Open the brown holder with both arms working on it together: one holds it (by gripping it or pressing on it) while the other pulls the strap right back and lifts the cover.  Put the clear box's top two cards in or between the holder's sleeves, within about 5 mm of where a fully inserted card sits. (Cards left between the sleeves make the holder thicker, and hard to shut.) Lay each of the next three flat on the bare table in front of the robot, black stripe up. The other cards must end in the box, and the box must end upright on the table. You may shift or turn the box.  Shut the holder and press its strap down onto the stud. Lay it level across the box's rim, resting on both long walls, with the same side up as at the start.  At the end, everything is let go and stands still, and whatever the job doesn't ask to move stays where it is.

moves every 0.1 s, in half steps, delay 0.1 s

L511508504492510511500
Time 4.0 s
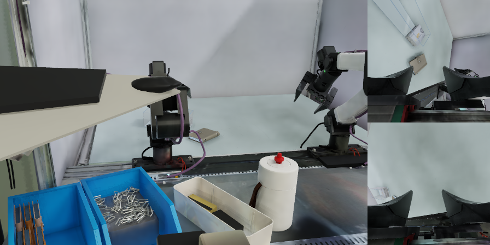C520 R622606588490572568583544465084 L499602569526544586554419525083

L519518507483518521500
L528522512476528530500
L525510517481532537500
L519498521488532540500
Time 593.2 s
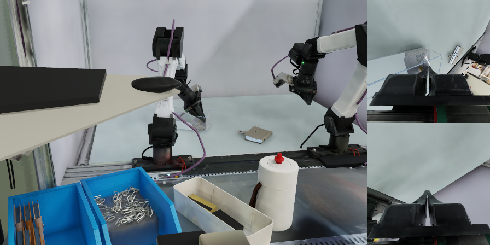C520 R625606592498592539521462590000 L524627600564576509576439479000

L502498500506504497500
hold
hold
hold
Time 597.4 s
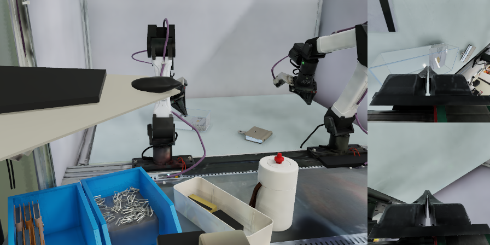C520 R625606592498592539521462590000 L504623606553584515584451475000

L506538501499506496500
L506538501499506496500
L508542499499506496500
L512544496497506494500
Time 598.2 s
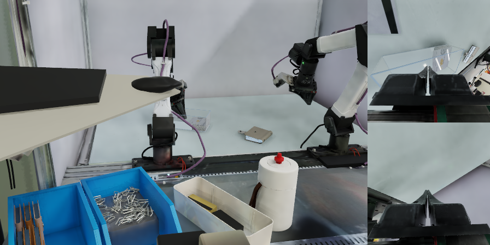C520 R625606592498592539521462590000 L504626607553584515584452474000

L515532492497506494500
L515530492497506494500
L513530492497506494500
L513528492495504495500
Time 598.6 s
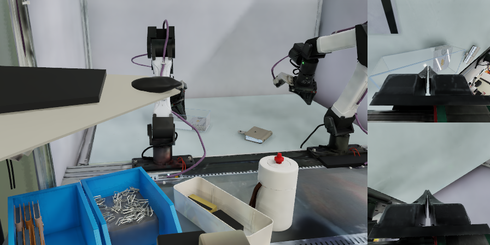C520 R625606592498592539521462590000 L504628606553584515584452474000

L509516495497504496500
L510504499
L508494501
L508494501
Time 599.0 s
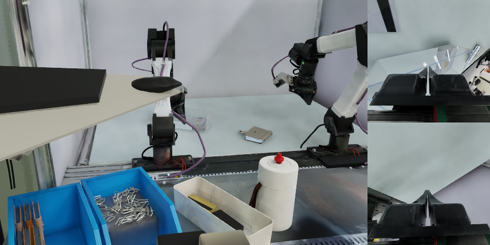C520 R625606592498592539521462590000 L504631606553584513583451474000

L506494499
L506494499
L502496500
L502496500
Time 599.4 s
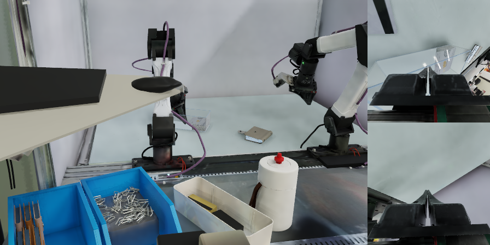C520 R625606592498592539521462590000 L505631606554583513582450473000

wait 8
L498486500500498498500
L498474502499498496500
L504460501
L508446503
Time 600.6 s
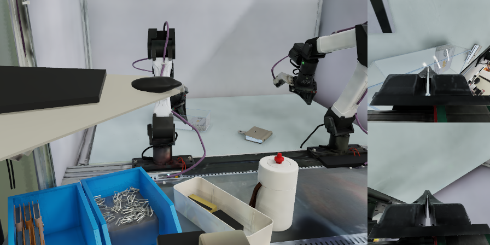C520 R625606592498592539521462590000 L505631605555583512582449474000

L524444500501498492500
L540444496500498486500
L561456487497498480500
L568468484495498477500
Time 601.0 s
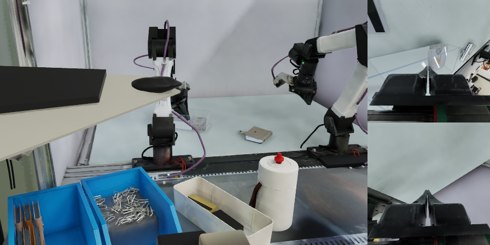C520 R625606592498592539521462590000 L509626604557581511580447474000

L562478485495496479500
L555486486498496484500
L545490491501494490500
L538488496503494493500
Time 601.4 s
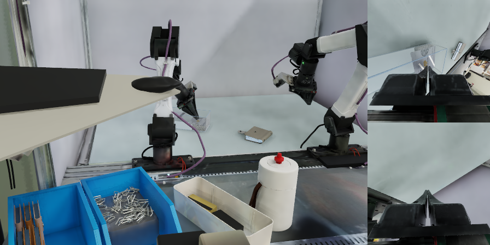C520 R625606592498592539521462590000 L518625600563577507576440476000

L533488501505494495500
L523488507506494497500
L517492506506496497500
L517494506506496497500
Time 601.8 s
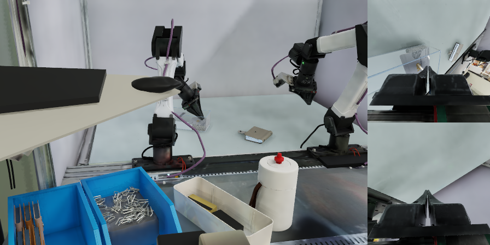C520 R625606592498592539521462590000 L523624599564576507575439476000

L515494504506496497500
L513496504506496497500
L509498505506496499500
L505498507506496499500
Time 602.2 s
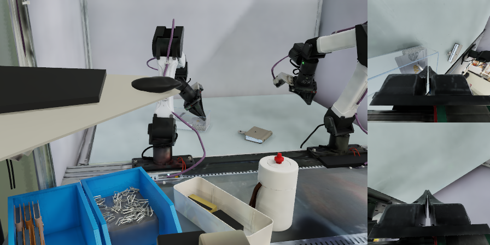C520 R625606592498592539521462590000 L525625599564576507575438476000

L503500508506496499500
L501498508506496499500
L499498508
L499496508
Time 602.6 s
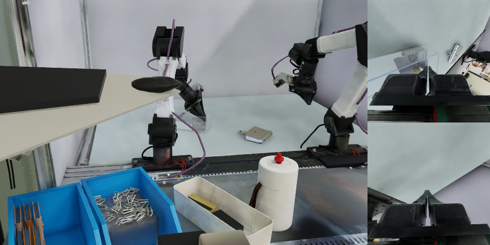C520 R625606592498592539521462590000 L525626599565576508575438477000

L499494508
L499494506
L499494506
L499494506
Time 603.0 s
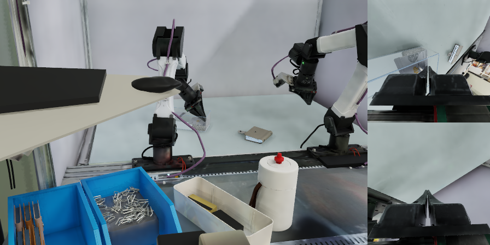C520 R625606592498592539521462590000 L525626599565576508575438477000

L499496506
L499498504
hold
hold
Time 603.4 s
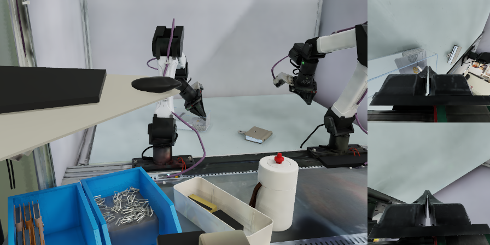C520 R625606592498592539521462590000 L525625600565575510575438476000

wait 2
L498506500
L498510500
L498512500
L498514500
L498514500
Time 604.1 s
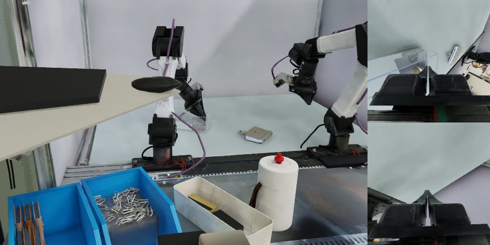C520 R625606592498592539521462590000 L525625599565575511575438476000

L500514500
L500512500
L500512500
L498510500
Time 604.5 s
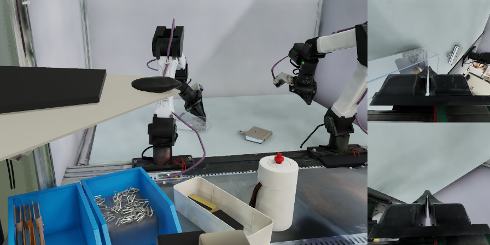C520 R625606592498592539521462590000 L525626599565575511575439476000

L498510500
L498510498
L500510498
L500510498
L498510498
L498510498
L498510498
L500506498
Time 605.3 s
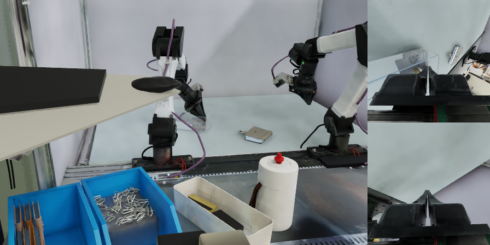C520 R625606592498592539521462590000 L525626600565575511575439476000

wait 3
L496500503
L492500503
L489500506500498500500
L489500506
L485498506500496500500
L483498509
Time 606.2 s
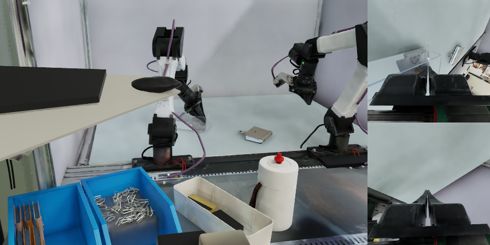C520 R625606592498592539521462590000 L525627600565575511575439477000

L483498509500496500500
L485498508
L489496506
L493496505
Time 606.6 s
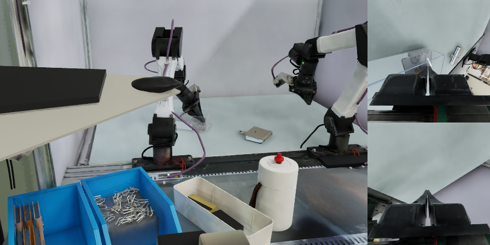C520 R625606592498592539521462590000 L523628600565575512576438478000

L494496503
L494496503
L494496503
L494496503
L496496503
L498496502
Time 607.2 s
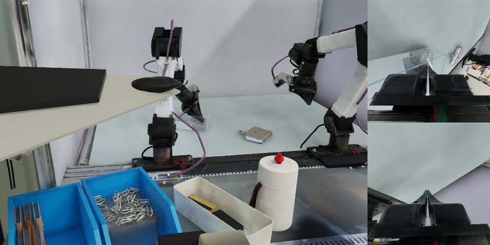C520 R625606592498592539521462590000 L522628600564576512576438479000

L500496502
L501496504
L503496504
L503496504
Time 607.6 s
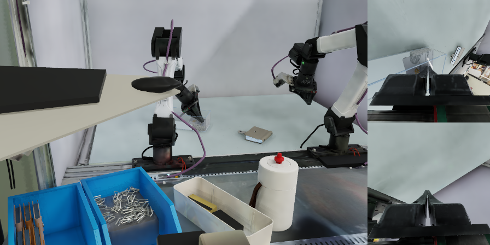C520 R625606592498592539521462590000 L522628600564576511576439479000

L502496502
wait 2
L508498497
L516498496500502500500
L515490494500504500500
L511482492500506500500
L505474495
L500468498
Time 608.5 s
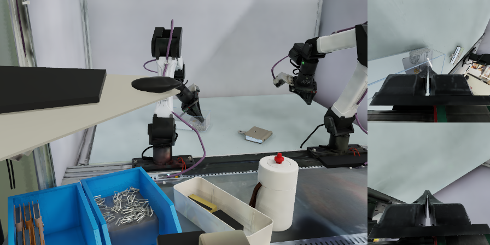C520 R625606592498592539521462590000 L522627601564576511576439478000

L471472506505504505500
L443476512506504511500
L437482511506504513500
L425494515507502517500
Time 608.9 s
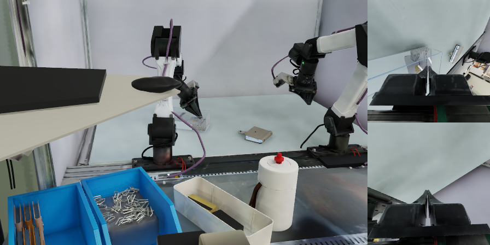C520 R625606592498592539521462590000 L519623603563577511577440476000

L430506508503502520500
L436514505503504520500
L446524506500504516500
L458530502499504510500
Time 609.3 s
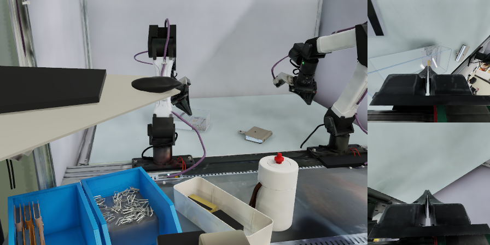C520 R625606592498592539521462590000 L509622606558580514581447474000

L470530500497504507500
L482530499
L490524497
L494522499
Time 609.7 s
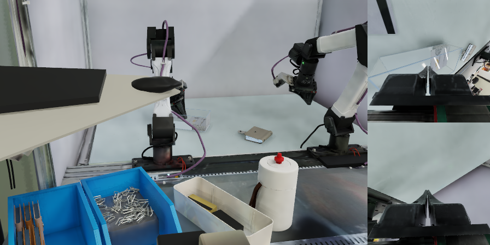C520 R625606592498592539521462590000 L504626606556582513581448474000

L494520501
L496524499
L498526500
L500524498
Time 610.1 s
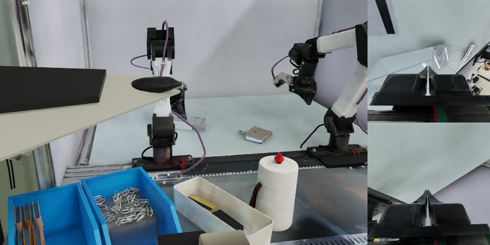C520 R625606592498592539521462590000 L504628606556582512581448473000

L501524496
L501522492
L503520490
L502520488
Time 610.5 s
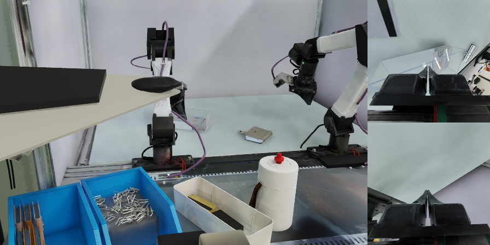C520 R625606592498592539521462590000 L504628607556582513581449472000

L502520488
L500520488
L499516492
L500508498
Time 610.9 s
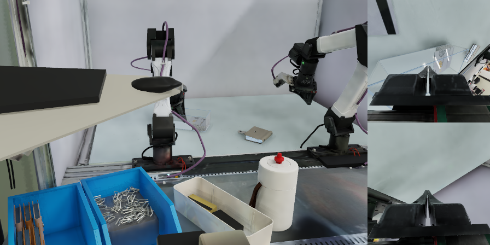C520 R625606592498592539521462590000 L504630606555582513582449473000

hold
hold
hold
hold
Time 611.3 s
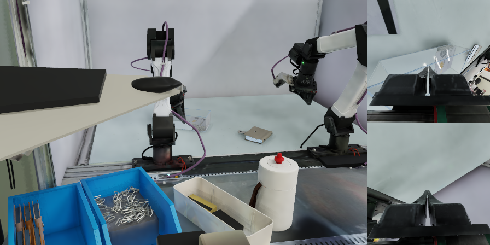C520 R625606592498592539521462590000 L504631606555583513582450473000

hold
L506500497
L510500497500502500500
L514500496
L518498495500504500500
L514496498
L510496501
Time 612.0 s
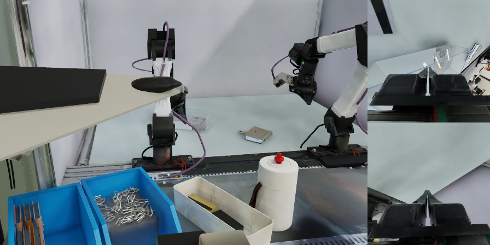C520 R625606592498592539521462590000 L505631605555583512582450472000

L508496501
L510494501498498500500
L514494498496496499500
L516494498496494499500
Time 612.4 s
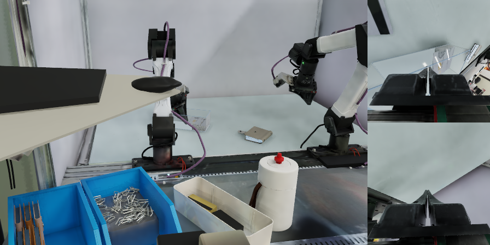C520 R625606592498592539521462590000 L506631605555583511582449473000

L516494498494494499500
L516492498494494499500
L516492498494494499500
L516492498494492499500
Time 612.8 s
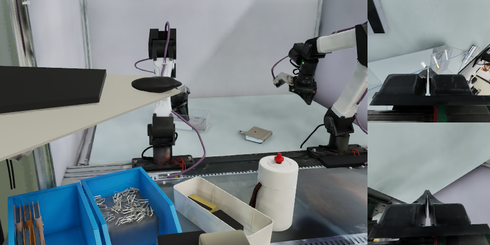C520 R625606592498592539521462590000 L508631605555583511582448477000

L516492498494492499500
L516492498494492499500
L512492498496496499500
L508494501
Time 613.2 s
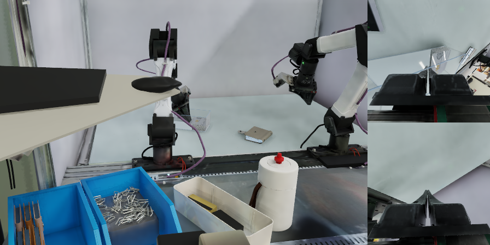C520 R625606592498592539521462590000 L510631604555583510583447481000

L506494501
L504494501
L504494501
L504494501
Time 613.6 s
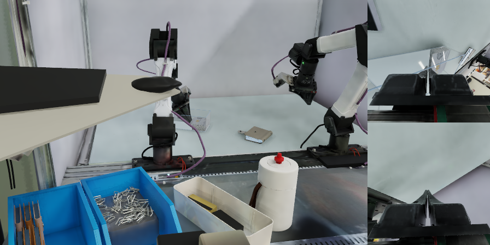C520 R625606592498592539521462590000 L510631604555583510583447482000

L504494501
L504494501
L502494502
L500494502
L500494502
L500494502
L500494502
L489496506502496500500
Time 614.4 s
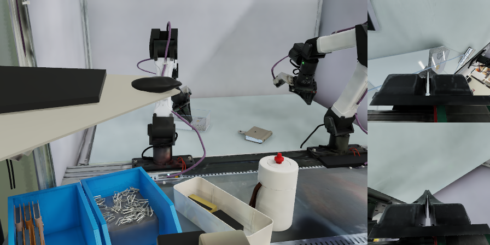C520 R625606592498592539521462590000 L511631604555583509583447482000

L477496509502492500500
L475496510502492500500
L475496508502492500500
L479482507510504499500
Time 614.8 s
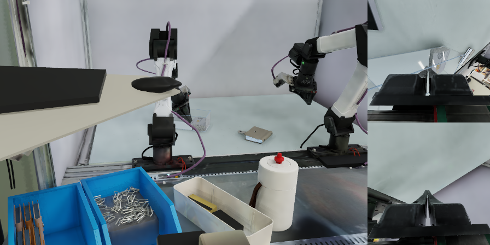C520 R625606592498592539521462590000 L510630604555583510583447483000

L485466506518518499500
L495456505518518499500
L501446504516516500500
L518448497511510492500
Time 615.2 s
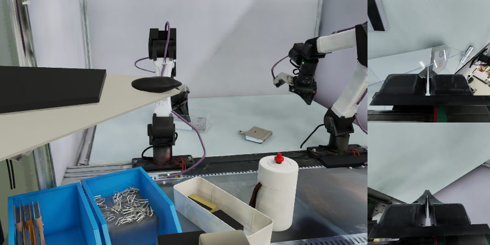C520 R625606592498592539521462590000 L508629605555583510583448479000

L531448493508506487500
L553458486505504479500
L566466480502504475500
L560474481502502475500
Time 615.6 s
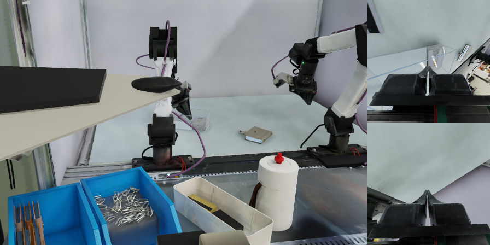C520 R625606592498592539521462590000 L511626604558581509581446477000

L554480482503500481500
L547484487506498487500
L543482492508498489500
L540480494509500491500
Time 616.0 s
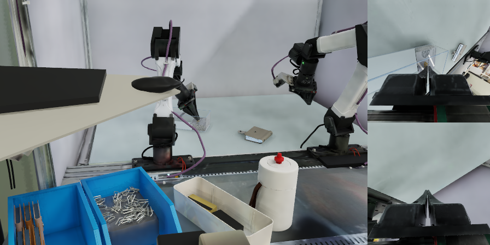C520 R625606592498592539521462590000 L518626601562578507578441478000

L528480498509500491500
L522484499509500493500
L522486497509500493500
L521486495509500493500
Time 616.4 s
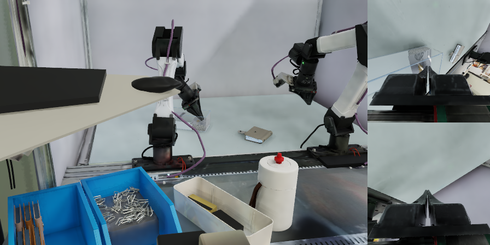C520 R625606592498592539521462590000 L522625600562578507577440478000

L519488495509500493500
L514490498509500493500
L510490501509500493500
L508492501509500493500
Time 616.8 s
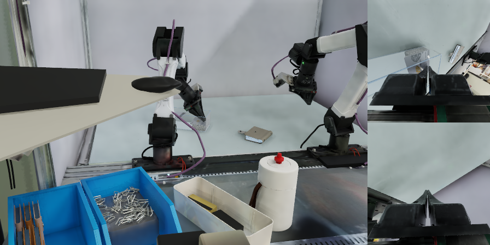C520 R625606592498592539521462590000 L524626599563578507577440478000

L508490499507500493500
L508490497507500495500
L508488499507502495500
L508488497507502495500
